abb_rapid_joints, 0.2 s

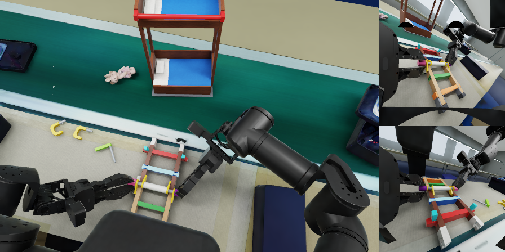R joints -62 -27 82 -85 -55 64 71, 246 13 37, -75 47 -47, 54 1 -84, 20. L joints -17 99 -80 -131 -12 -10 20, 228 186 40, 53 -69 -50, -72 -5 -70, 22. Camera 126 -43 881, 38 10 -92, 25 -97 0
T_ROB_R: MoveAbsJ [-61.5,-27.4,82.3,-84.5,-54.7,63.6,71.5], vmax, fine, tool0;
T_ROB_R: g_MoveTo 19.7;
T_ROB_L: MoveAbsJ [-17.1,99.0,-80.0,-130.5,-11.8,-9.7,19.7], vmax, fine, tool0;
T_ROB_L: g_MoveTo 21.8;

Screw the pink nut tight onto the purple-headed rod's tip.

T_ROB_R: MoveAbsJ [-61.7,-27.2,82.6,-84.3,-54.5,62.9,72.0], vmax, fine, tool0;
T_ROB_R: g_MoveTo 37.7;
T_ROB_L: MoveAbsJ [-17.1,98.9,-80.0,-130.6,-11.8,-9.7,19.7], vmax, fine, tool0;
T_ROB_L: g_MoveTo 0.0;
